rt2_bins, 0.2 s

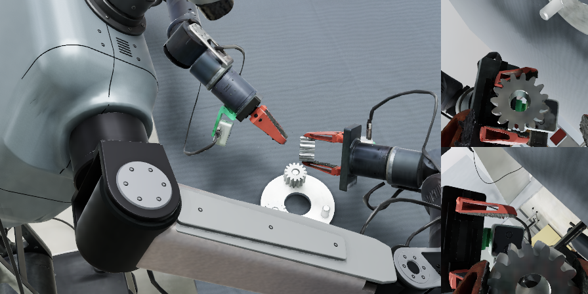R 337 -22 126, -69 65 -32, -21 -61 -77, 42. L 298 19 134, 54 -74 -41, 30 62 -72, 57. Camera -2 -611 1049, 17 56 -81, 96 -28 0

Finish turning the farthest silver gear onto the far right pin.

0 128 127 128 128 128 128 255 136 122 126 129 127 130 94
